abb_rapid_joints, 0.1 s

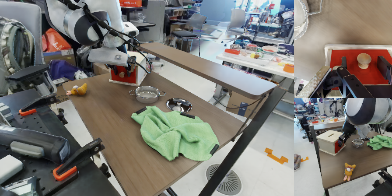R joints -1 42 15 -119 1 183 -28, 638 185 62, 34 23 -91, -58 81 -1, 56. Camera 263 -374 355, 58 62 -53, 74 -67 4
MoveAbsJ [-0.6,42.4,14.7,-118.6,0.9,182.8,-28.0], vmax, fine, tool0;
g_MoveTo 55.6;

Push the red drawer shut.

MoveAbsJ [2.4,42.3,12.4,-117.2,2.0,180.7,-25.8], vmax, fine, tool0;
g_MoveTo 55.8;
